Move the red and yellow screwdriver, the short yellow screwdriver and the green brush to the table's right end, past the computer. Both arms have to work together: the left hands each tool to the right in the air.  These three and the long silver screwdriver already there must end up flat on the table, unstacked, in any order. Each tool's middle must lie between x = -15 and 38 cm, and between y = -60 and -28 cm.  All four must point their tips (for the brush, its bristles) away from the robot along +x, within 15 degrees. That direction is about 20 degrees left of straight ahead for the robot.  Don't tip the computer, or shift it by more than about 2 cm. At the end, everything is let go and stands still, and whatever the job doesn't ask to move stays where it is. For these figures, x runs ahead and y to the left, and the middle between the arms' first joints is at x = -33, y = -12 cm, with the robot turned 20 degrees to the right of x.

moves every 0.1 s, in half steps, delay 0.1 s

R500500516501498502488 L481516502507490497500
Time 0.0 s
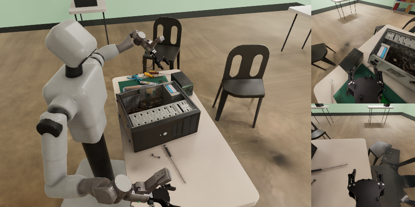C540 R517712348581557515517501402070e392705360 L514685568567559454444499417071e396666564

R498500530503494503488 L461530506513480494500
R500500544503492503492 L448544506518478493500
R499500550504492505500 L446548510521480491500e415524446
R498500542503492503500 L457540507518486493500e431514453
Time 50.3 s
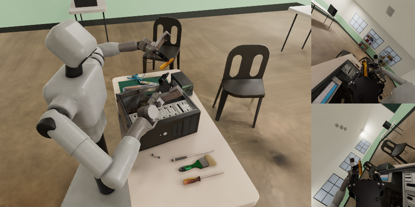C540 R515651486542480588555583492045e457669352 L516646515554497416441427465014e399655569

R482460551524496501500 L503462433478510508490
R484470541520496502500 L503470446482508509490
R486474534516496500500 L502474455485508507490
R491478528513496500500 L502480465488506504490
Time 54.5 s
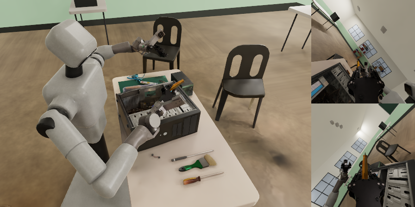C540 R519661471546490588555581480023e451666342 L509636524562482424449417477034e389661564

R519540444480506501490 L493506516e485490497
R517540445482506500490 L496504511e487486500
R517542442480506501490 L501504504
R517540442480508501490
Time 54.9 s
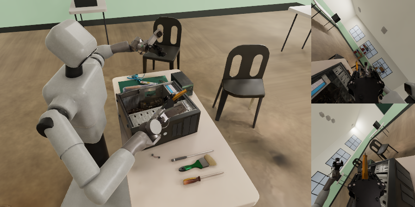C540 R523670461549503587554577467023e447662335 L508637526563483424449417476034e387660563

R517536442482508500490
R515540442480506501490
R515540442480506501490
R516536441480506501490
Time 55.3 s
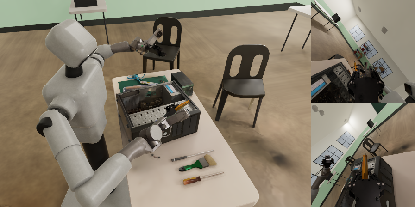C540 R526678449553515584552572454023e443659330 L508637526563483424449417476034e387660564

R515538439480506501490 Le494486502
R516536441480508501490 Le494484502
R518540439481508502490
R516538438481508502490
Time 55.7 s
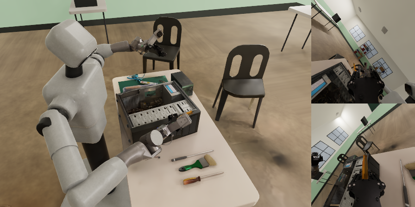C540 R528686439556526579550566443023e439656326 L508637526563483424450417476034e387658564

R516538438480508501490
R516536438480508501490
R515538436480508504490
R515536436480508504490
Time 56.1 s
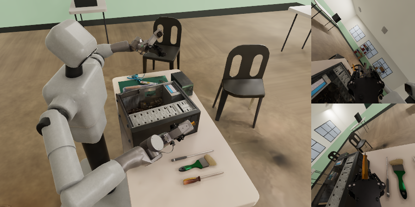C540 R531695426559539571545557431023e436653323 L508637526563483424450417476034e387658564

R515536436480506501490
R515536433480506501490
R515536436481508502490
R514534437480508504490 Le496488501
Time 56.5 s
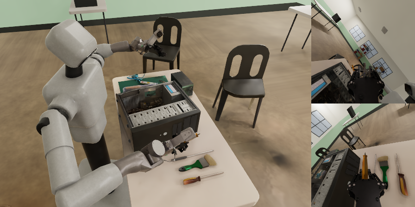C540 R533702414561549562542547422023e433651322 L508637526563483424450417476034e387658564

R512536436480508504490 Le494488502
R514532435481508502490
R511534434481508502490
R513536433478508502490
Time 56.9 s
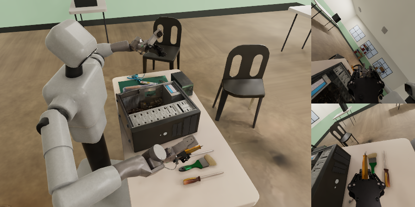C540 R535710402563558552537537414023e432650321 L508637526563483424450417476034e386657564

R511534434480506504490
R510534436480506504490
R511534432480508504490
R510534436481508502490
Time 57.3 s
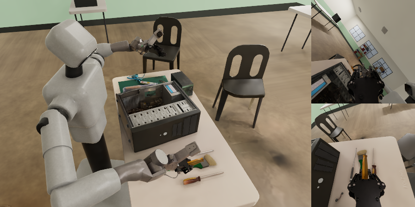C540 R537717389563567540532524408023e431649320 L508637526563483425450417476034e386657564

R510532436481508502490
R506534438480506504490
R509530444483506504490
R507520464488504502490
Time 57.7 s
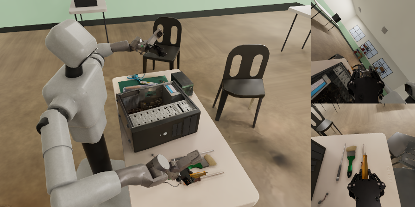C540 R538723378563572529528513405023e431649320 L508637526563483425450417476034e386657564

R506516472490504500490
R503518475491504502490
R502518477493502501490
R500516482494502502490
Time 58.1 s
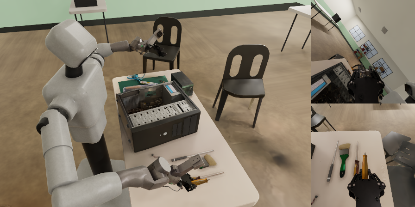C540 R539727371563575521525505403023e432649321 L508637526563483425450417476034e386657564

R501514486
R502510490496502501490
R502510490
R501508492497500500490
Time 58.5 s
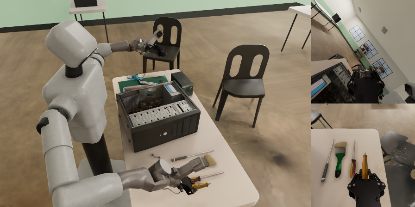C540 R540730368563576517524502403023e433650321 L508637526563483425450417476034e386656565

R500510490496502501490 Le496490501
R501508492 Le496490501
R499506496
hold
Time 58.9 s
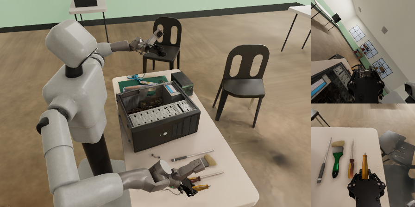C540 R540731366563576515523500403023e433650321 L508637526563483424450417476034e386655565

hold
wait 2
R500514500500498500490
R501526502500496500490
R498530501
